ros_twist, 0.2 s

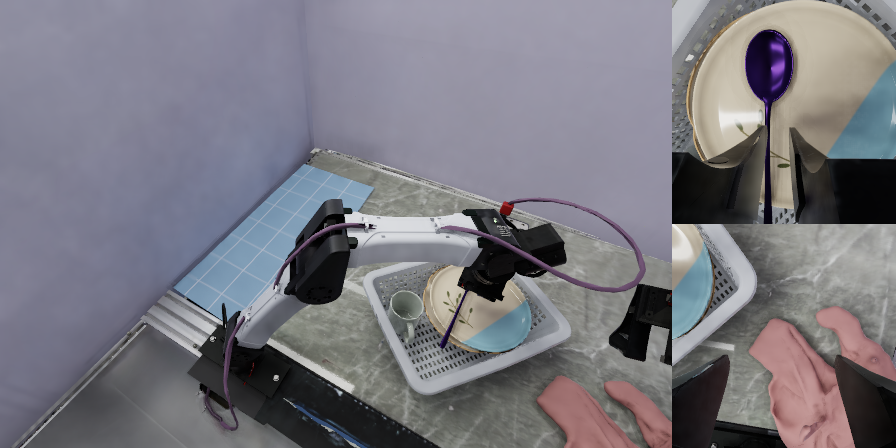R 267 -319 233, 65 11 -76, 18 -98 1, 86. L 326 -80 134, 58 -5 -81, -8 -100 0, 19. Camera -120 6 703, 60 33 -73, 48 -88 -1

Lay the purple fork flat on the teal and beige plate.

right_twist: {linear: {x: 0.000, y: 0.000, z: 0.000}, angular: {x: 0.00, y: 0.00, z: 0.00}}
right_gripper: {position: 0.086}
left_twist: {linear: {x: 0.006, y: -0.002, z: 0.091}, angular: {x: -0.02, y: -0.01, z: 0.00}}
left_gripper: {position: 0.019}
